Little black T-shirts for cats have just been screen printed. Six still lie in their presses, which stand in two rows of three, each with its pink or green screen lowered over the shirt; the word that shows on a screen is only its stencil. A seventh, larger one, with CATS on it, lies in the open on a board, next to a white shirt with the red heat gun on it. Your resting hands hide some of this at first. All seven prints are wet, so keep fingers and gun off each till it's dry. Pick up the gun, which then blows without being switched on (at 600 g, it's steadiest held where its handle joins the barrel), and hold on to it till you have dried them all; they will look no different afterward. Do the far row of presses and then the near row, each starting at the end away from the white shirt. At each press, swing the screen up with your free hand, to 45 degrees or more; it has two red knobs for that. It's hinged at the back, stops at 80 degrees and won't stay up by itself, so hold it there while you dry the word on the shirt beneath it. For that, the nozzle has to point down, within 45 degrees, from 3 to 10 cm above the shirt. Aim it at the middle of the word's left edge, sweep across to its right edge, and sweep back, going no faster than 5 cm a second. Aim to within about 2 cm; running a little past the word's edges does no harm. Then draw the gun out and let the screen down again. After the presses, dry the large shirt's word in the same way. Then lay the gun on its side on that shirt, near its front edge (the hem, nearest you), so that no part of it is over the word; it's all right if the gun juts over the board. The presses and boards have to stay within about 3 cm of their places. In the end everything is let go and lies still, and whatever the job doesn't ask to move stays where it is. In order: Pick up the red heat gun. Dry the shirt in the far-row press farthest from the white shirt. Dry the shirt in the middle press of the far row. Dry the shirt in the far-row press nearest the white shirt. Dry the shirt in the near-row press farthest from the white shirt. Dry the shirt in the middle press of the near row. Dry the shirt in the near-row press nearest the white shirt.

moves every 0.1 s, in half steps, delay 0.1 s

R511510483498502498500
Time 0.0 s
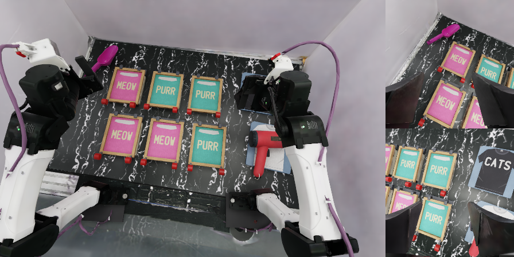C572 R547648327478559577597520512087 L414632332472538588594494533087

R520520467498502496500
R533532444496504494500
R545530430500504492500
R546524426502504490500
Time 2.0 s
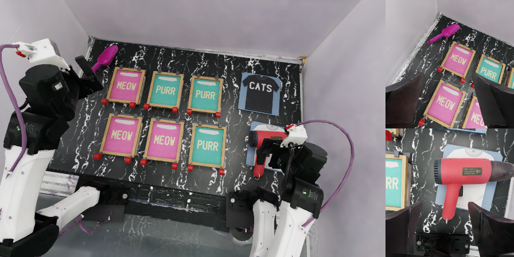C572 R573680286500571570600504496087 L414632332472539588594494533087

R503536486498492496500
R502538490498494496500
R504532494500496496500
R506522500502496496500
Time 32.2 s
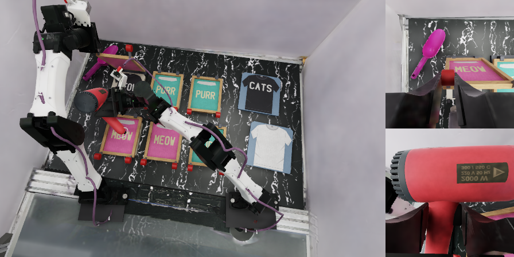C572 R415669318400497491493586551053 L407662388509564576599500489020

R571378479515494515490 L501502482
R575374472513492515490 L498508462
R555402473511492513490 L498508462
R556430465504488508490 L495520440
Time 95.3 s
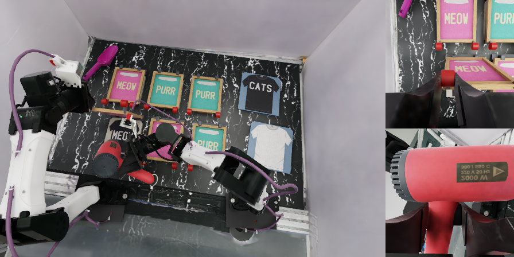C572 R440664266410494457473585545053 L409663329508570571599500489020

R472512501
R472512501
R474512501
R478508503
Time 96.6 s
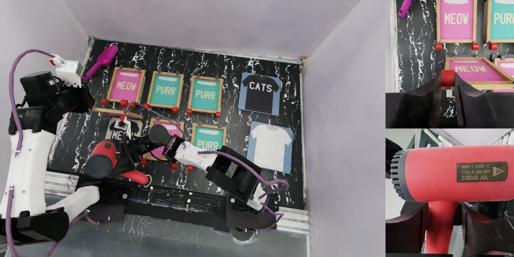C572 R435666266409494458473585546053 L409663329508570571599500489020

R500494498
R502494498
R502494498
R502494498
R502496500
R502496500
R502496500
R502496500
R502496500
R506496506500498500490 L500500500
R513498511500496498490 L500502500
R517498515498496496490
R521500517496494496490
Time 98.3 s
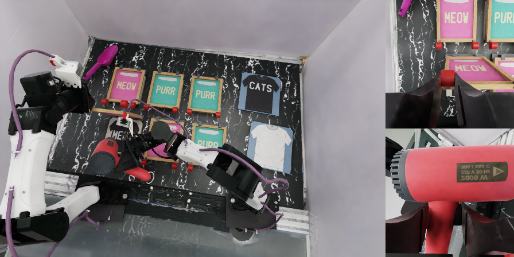C572 R437666269410495457473585546053 L409663328508570571599500489020

R529502517489492488490
R529504515489490488490
R529504515489490487490
R529504515489490487490
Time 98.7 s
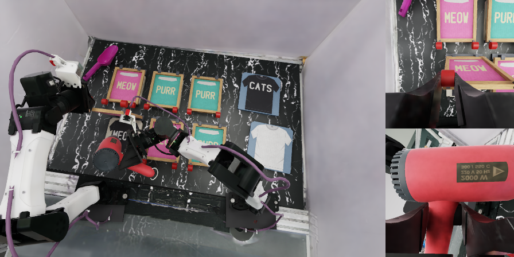C572 R440666271411495454473586544053 L409663328508570571599500489020

R529504515487492487490
R529506513487492485490
R531508513485492483490
R531508513485492483490
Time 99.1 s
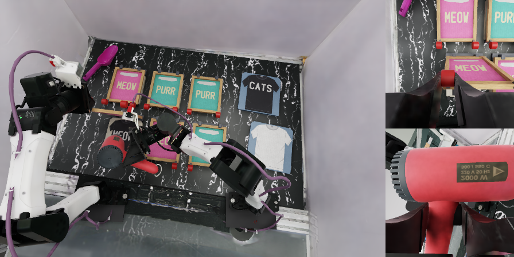C572 R443666273412496452473586542053 L409663328508570571599500489020

R533508512485492483490
R533508512485492483490
R533508512483492483490
R533508510483490481490
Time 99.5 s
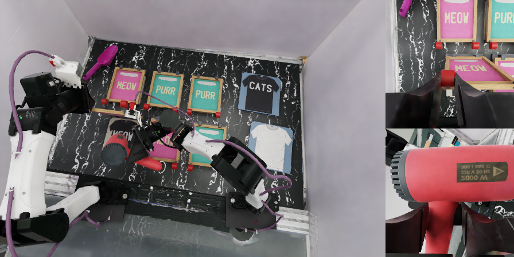C572 R446667275414497450474588540053 L409663328508570571599500489020

R535506510483490481490
R535506510483490481490
R535504510483490481490
R535502510483492481490
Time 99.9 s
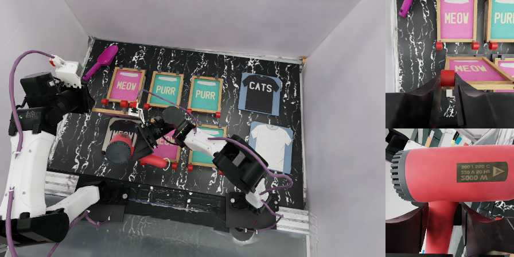C572 R449667277415498447474589538053 L409663328508570571599500489020

R528502507483494483490
R526502507483494483490
R528500505483494483490
R528500505485492483490
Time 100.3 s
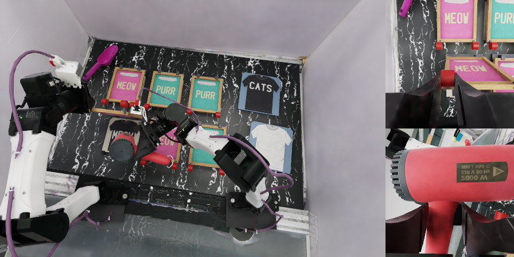C572 R451667278417499445475590536053 L409663328508570571599500489020

R528498507485494483490
R530498509485494483490
R528496507485494483490
R524496505485494483490
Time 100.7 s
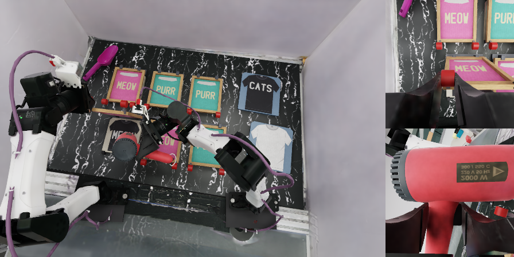C572 R454667279418500443476591534053 L409663328508570571599500489020

R520494501485496485490
R516494499485498485490
R514496499485498485490
R514496499485498487490
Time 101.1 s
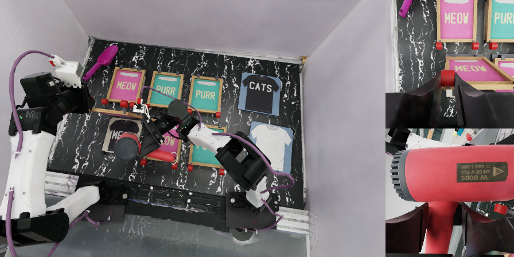C572 R455667280419500442476591534053 L409663328508570571599500489020

R514496499485498487490
R514496499487500487490
R510498500489500488490
R508498498492500490490
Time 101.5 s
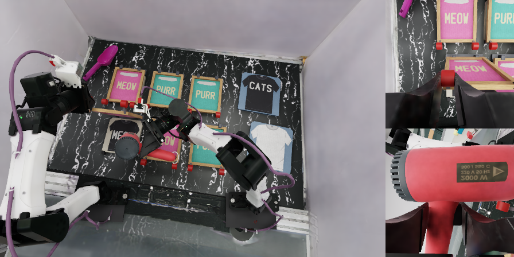C572 R456666280419501441479593530053 L409663328508570571599500489020

R504502496496500494490
R502508496
R500510498
R500510498
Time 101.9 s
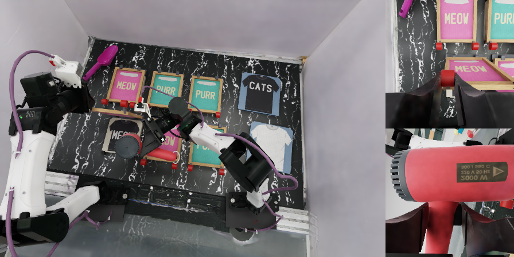C572 R457665280419502441482594528053 L409663328508569572599500489020

R500508498
R500506498
R500506498
R500506498
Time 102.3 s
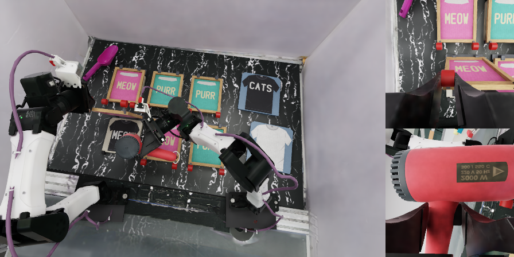C572 R457666280419502441482594528053 L409663328508569572599500489020

R500504498
R500504498
hold
hold
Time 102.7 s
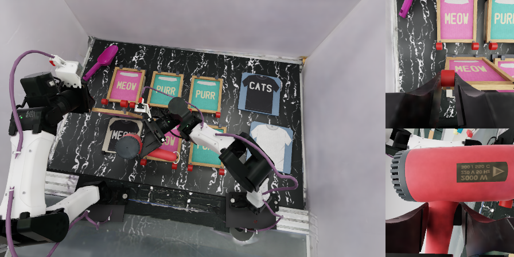C572 R457666280419502441482594528053 L409663328508569572599500489020

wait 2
R494500498502502502490
R488498499502504504490
R482498499504506506490
R476496499506508508490
R472496495506510508490
R470498495508510510490
R470496495508510510490
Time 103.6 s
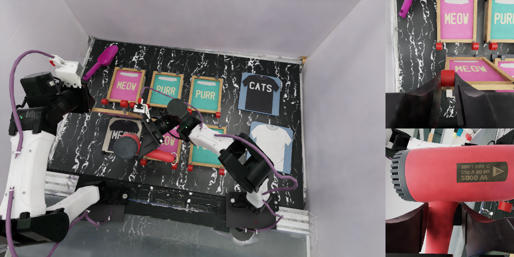C572 R454666279417501444481594530053 L409663328508569572599500489020

R470496495508510510490
R470496495511510512490
R468496494511510512490
R468496494511510512490
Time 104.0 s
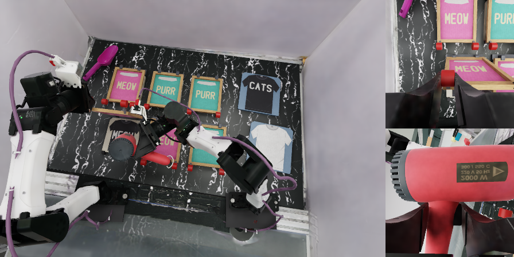C572 R451666278416501446480593532053 L409663328508569572599500489020

R470494493511510512490
R470494493511510513490
R470492493511510513490
R470492493511510513490
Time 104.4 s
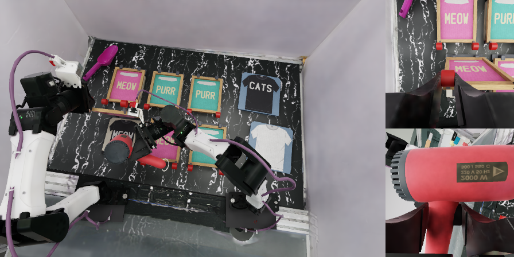C572 R448666276414501449480591535053 L409663328508569572599500489020

R470492491513510513490
R470490491513510515490
R470490491513510515490
R470488491513510515490
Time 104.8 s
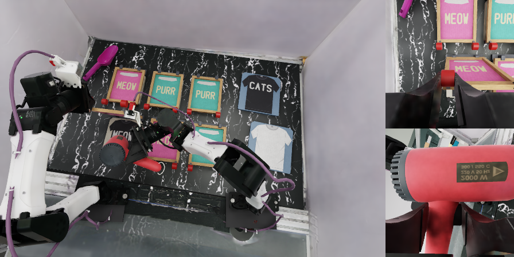C572 R445666274413500451479590538053 L409663328508569572599500489020

R470488491513510515490
R472486491513510517490
R472484491513510517490
R471482489513510519490
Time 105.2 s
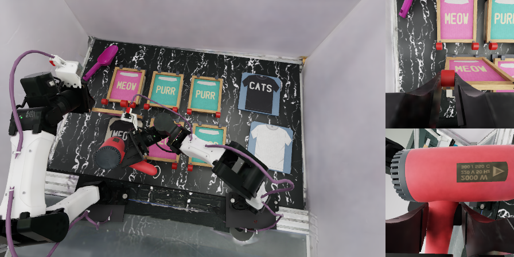C572 R441666272411499454478589541053 L409663328508569572599500489020

R471482489515510519490
R471480489515510519490
R471478489515508521490
R471476489515508521490
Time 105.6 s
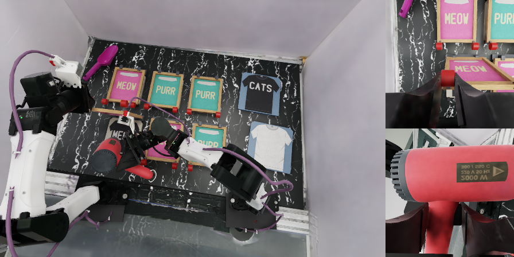C572 R438666269410499457477587544053 L409663328508569572599500489020

R471476489515508521490
R471474487515510523490
R471472487515510523490
R471474485517510523490
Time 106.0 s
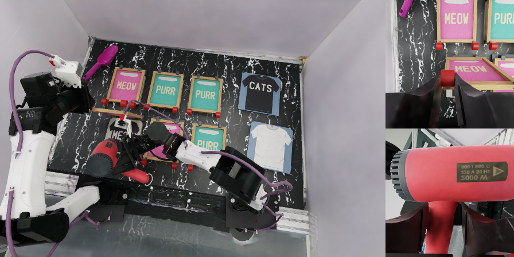C572 R435666267409498458477586546053 L409663328508569572599500489020

R471478485517508525490
R473482483519508525490
R473486483521508525490
R495476484519506521490 L502500500
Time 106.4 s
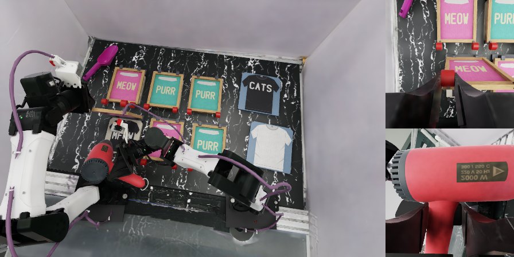C572 R432665263408496460475582551053 L409663328508569572599500489020

R517466487513506515490 L502498502
R545448488509504512490
R563418485507502512490
R551404487509500518490
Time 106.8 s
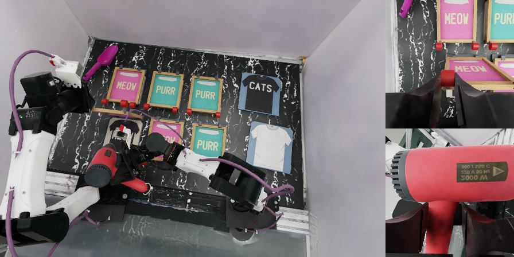C572 R435669260408500461478583551053 L409663328508569572599500489020

R556400489507500520490 L499502480494500500500
R562414489503498514490 L496508458490502500500
R558446489498498506490 L496508452488502501500
R555454487496496502490 L495520428484502501500
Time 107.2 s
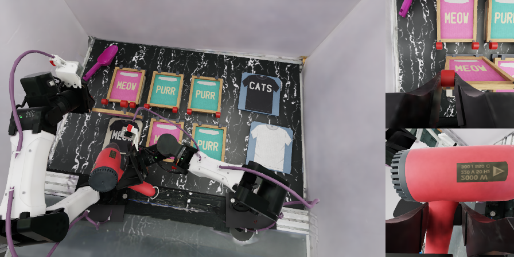C572 R444657257408497461475581553053 L409663327508570571599500489020

R551456485496496502490 L494528412482502503500
R555460483494496500490 L491538400480502503500
R543464488496496502490 L494534414482502501500
R541462488496496504490 L494542420480502501500
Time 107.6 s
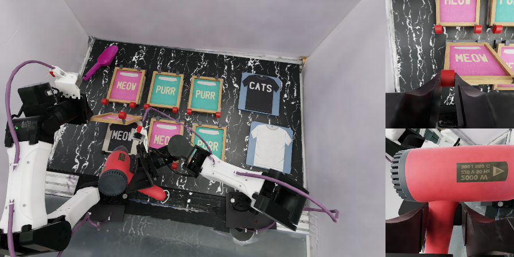C572 R452653255408498460477583550053 L408666316506576565599501490020

R541466488494496502490 L494546424482502501500
R549472486492496500490 L494554418480502501500
R539474488494496500490 L495548432484502501500
R536472490494496502490 L495552440486502501500
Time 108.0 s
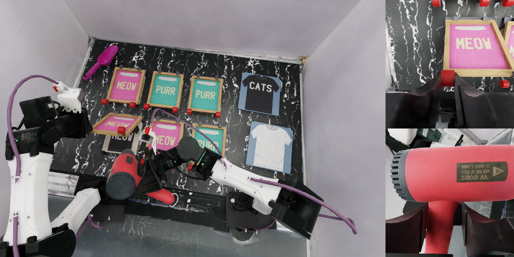C572 R459650252409499460478585548053 L406673304505583556599501490020

R534474490494496502490 L495556446488504501500
R540478490492496500490 L495564442488504501500
R532482492494496500490 L498548458492504500500
R530480493494496500490 L498550466494504500500
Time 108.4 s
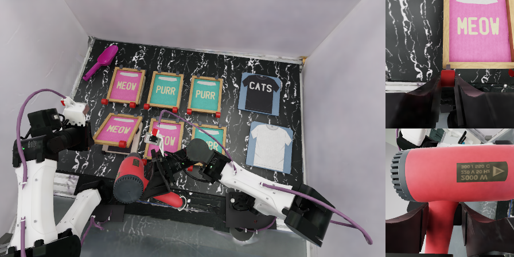C572 R465648250409498459478587545053 L405683294505589546599500490020

R528482495496496500490 L498554468494502502500
R530486495494496498490 L498566464492502500500
R524488497494498498490 L499552474496502500500
R520488497 L499546482496502500500
